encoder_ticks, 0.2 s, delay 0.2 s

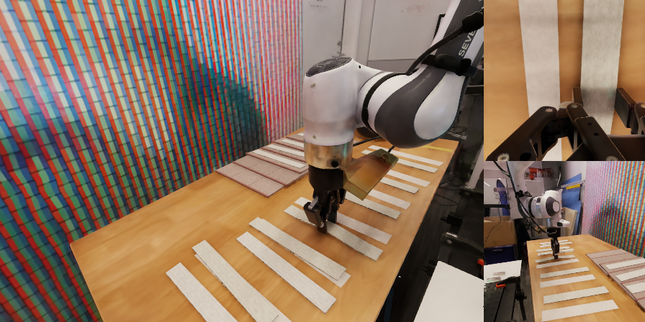R joints 9 24 24 -134 -29 151 55, 404 273 20, -2 -8 -100, -3 100 -8, 33. Camera 187 673 396, 71 -56 -43, -65 -76 -9
2146,2325,2315,518,1720,3770,2679,33

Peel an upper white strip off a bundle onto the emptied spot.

2159,2338,2306,529,1705,3784,2696,0
